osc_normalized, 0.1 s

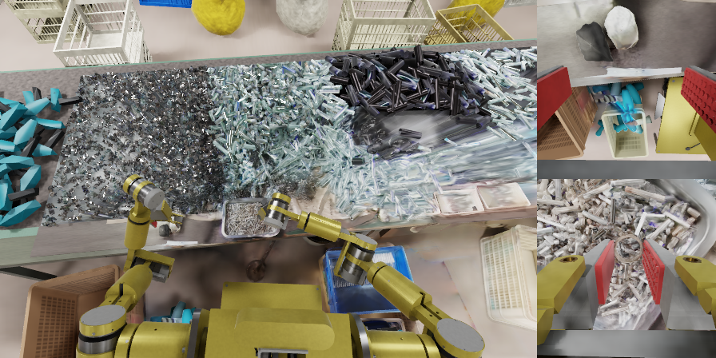R 498 44 48, 20 15 -97, 58 -81 0, 24. L 402 440 132, -4 0 -100, 2 -100 0, 83. Camera 48 33 1249, 46 0 -89, 3 -100 1

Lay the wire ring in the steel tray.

[-0.006, -0.008, 0.030, 0.000, 0.000, 0.000, 0.30, 0.000, 0.000, 0.000, 0.000, 0.000, 0.000, -1.00]
